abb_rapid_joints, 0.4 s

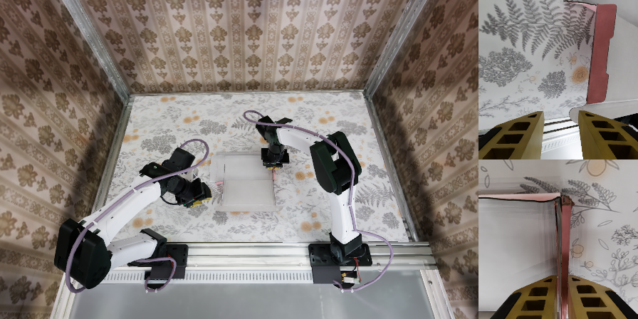R joints 31 120 86 -56 -1 31, 334 -104 22, -1 1 -100, -1 -100 -1, 5. L joints -28 64 43 -53 21 -47, 164 148 108, 4 -44 -90, 27 -86 43, 26. Camera -169 0 946, 50 3 -86, 0 -100 -3
T_ROB_R: MoveAbsJ [30.9,120.0,85.8,-55.5,-0.8,30.6], vmax, fine, tool0;
T_ROB_R: g_MoveTo 5.3;
T_ROB_L: MoveAbsJ [-28.0,64.5,43.3,-53.2,21.4,-47.3], vmax, fine, tool0;
T_ROB_L: g_MoveTo 25.9;

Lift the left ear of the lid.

T_ROB_R: g_MoveTo 0.5;
T_ROB_L: MoveAbsJ [-25.6,54.4,35.2,-46.6,30.8,-54.7], vmax, fine, tool0;
T_ROB_L: g_MoveTo 25.6;
